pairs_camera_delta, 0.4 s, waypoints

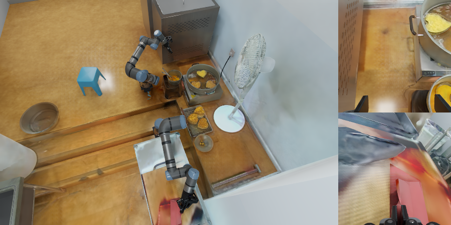R 93 721 1229, -27 96 10, -89 -21 -40, 9. L 22 -749 2035, 48 29 83, 28 85 -45, 88. Camera 1495, 0 -50 -87

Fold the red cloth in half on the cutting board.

R: position x=+1 y=+0 z=+1 rotation rx=-0.1 ry=+0.1 rz=+0.0 grip=+40
